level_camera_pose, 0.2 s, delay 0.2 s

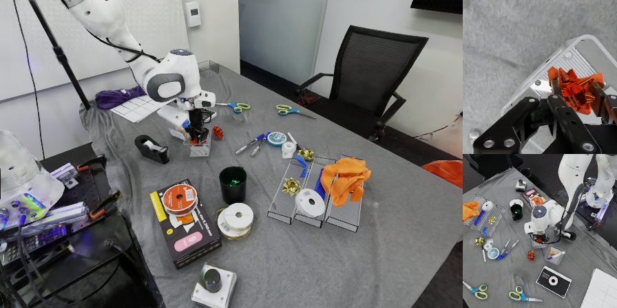R -163 568 707, -1 100 -1, -71 0 71, 34. Camera 617, -3 67 74, 100 5 0
R459642427499600499429500571034

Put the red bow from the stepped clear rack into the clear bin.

R461643428500600500429500571073
